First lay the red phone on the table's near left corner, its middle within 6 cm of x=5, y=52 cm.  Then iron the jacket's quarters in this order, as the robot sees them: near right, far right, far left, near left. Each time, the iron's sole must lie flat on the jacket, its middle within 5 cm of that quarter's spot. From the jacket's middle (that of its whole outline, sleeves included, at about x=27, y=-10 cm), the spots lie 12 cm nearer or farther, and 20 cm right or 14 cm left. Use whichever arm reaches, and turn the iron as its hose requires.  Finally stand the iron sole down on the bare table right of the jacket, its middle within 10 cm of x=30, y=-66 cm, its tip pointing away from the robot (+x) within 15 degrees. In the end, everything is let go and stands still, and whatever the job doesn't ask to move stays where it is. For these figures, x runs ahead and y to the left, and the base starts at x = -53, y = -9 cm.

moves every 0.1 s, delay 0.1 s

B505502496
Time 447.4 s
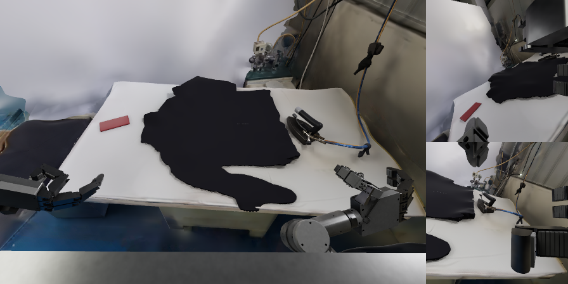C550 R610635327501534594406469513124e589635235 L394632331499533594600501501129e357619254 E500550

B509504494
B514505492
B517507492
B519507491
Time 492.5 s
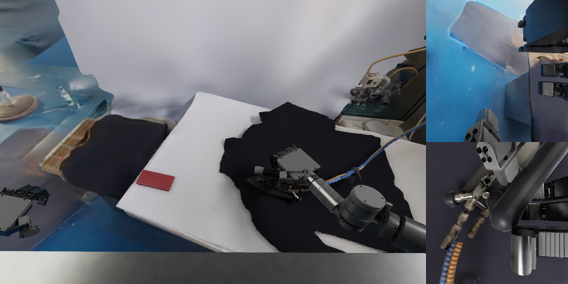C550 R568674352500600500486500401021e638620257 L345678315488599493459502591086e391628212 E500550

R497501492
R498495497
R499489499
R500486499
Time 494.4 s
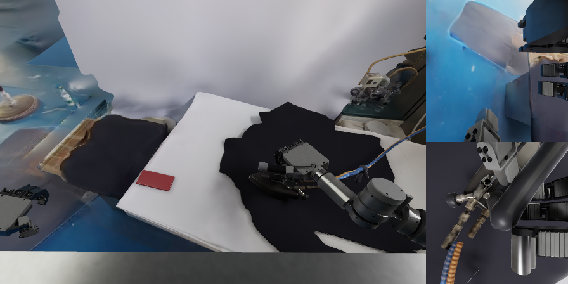C550 R573664353501600499482500402021e644614260 L345678315488599493459502591086e391628212 E500550

R593504550504521492490e504495502
R615500550504525491490e504494502
R633496543504528492490e505494501
R647492529504531494490e505494500
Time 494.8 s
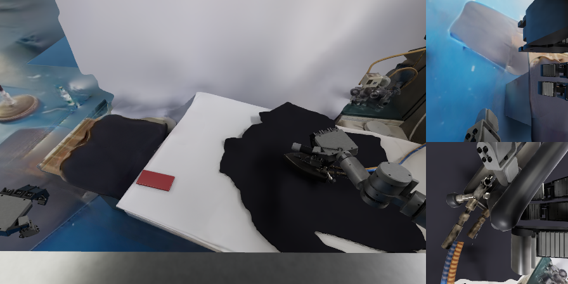C550 R615666373512599503452508413021e645612261 L345678315488599493459502591086e391628212 E500550

R654490511504534495490e504494500
R655490490503535497490e503494500
R650492469503536500490e502495499
R637497451504535503490e502496499
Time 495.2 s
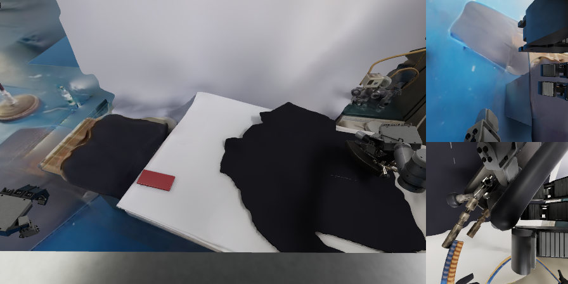C550 R674658372518598500421515441021e650605257 L348673310488599492459502591086e395623207 E500550

R617503437504533505490e501497499
R598510428502531506490e500497499
R576516428503528508490e500498500
R554519434503524508490e499499500
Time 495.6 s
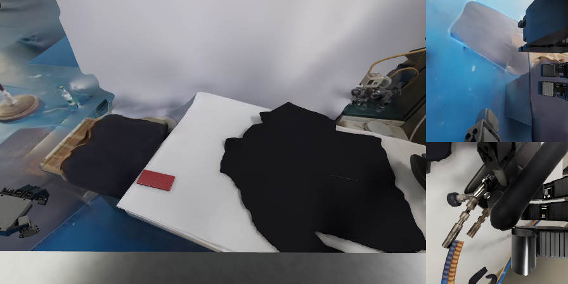C550 R729660344509600497401509492021e650603257 L348673310488599492459502591086e395623207 E500550

R536519443502519507490e499499499
R523516458502513506490e499500499
R512510476501507503490e500500500
R504503492501503501490e500500500
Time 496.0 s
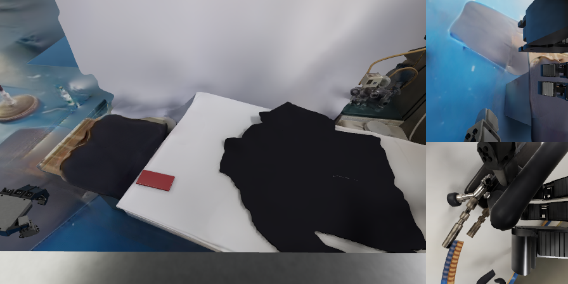C550 R743667322500600499401500517021e650603257 L348673310488599492459502591086e395623207 E500550

hold
hold
hold
hold
R500506499
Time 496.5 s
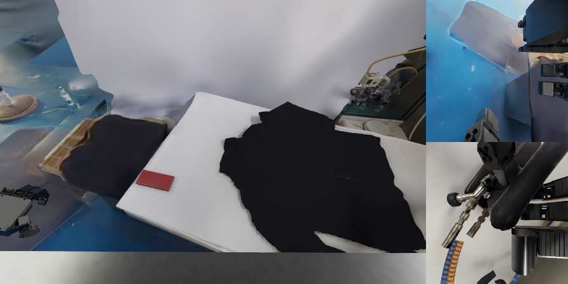C550 R741673325499600500402499518021e647608261 L345678315488599493459502591086e391628212 E500550

R500512499
R500511500
R500507500
R500506500
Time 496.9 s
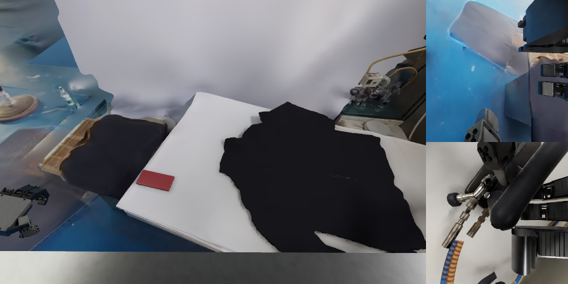C550 R741676325499600500402499518021e647607264 L345678315488599493459502591086e391628212 E500550

R500507500
R500504500499500500540
R500501499499500500540
R500501500500500500540
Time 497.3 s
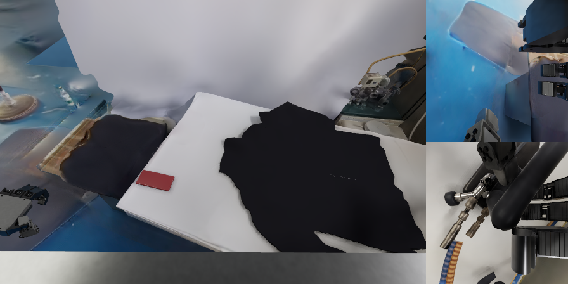C550 R742677325500600500402500519035e647605266 L345678315488599493459502591086e391628212 E500550

R500501500500500500524
R500501499499500500516
R499501499500500500507
hold
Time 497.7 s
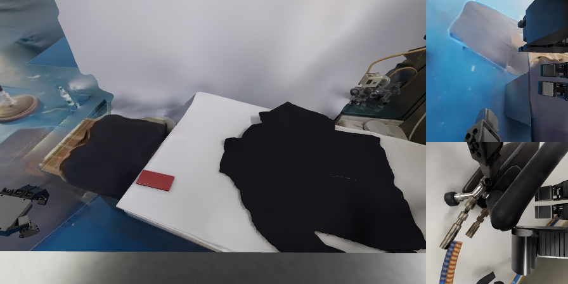C550 R744671322500600501402500518071e650599263 L348673310488599492459502591086e395623207 E500550

hold
hold
R500494500
R500488500
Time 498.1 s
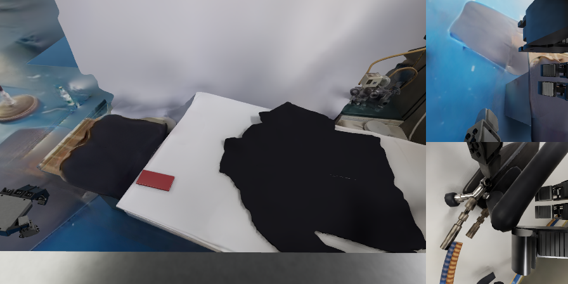C550 R744671322500600500402500518071e650600262 L348673310488599492459502591086e395623207 E500550

R500486501
R500487500
R499487500
R499486500
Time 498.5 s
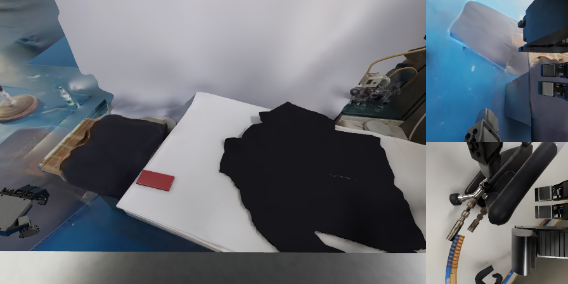C550 R744666322500600500402500518071e650603257 L348673310488599492459502591086e395623207 E500550

R500486500
R500486500
R500486500
R500486500
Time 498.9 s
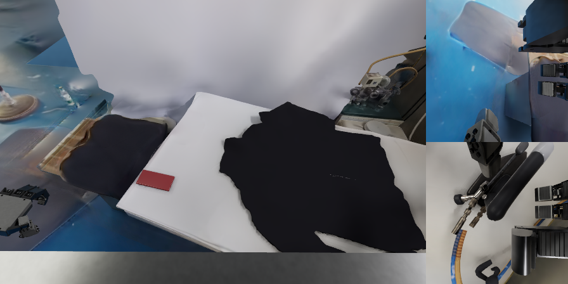C550 R744660322500600500402500518072e650604254 L348673310488599492459502591086e395623207 E500550

R500486500
R500486500
R500492500
R500498500
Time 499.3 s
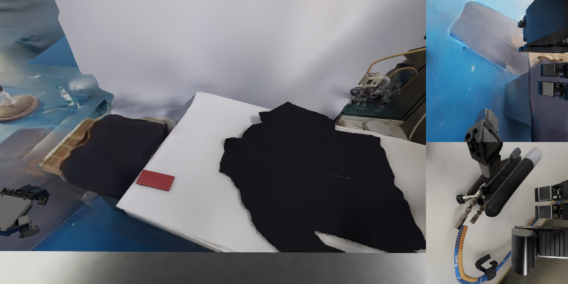C550 R744654322500600501402500518072e651604251 L348673310488599492459502591086e395623207 E500550

hold
hold
hold
hold
